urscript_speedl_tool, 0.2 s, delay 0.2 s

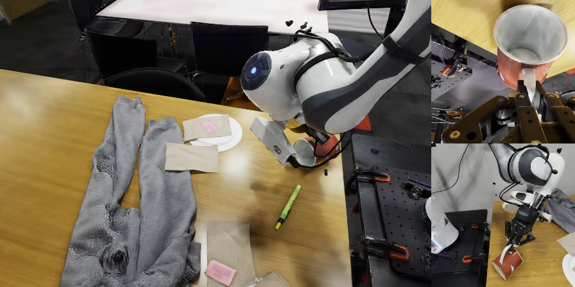R 271 485 504, 60 75 30, -44 0 90, 13. Camera 605, 0 72 70, 100 0 0

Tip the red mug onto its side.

speedl(in_tool([0.000, 0.000, 0.000, 0.00, 0.00, 0.00]), a=5)
rq_move(255)
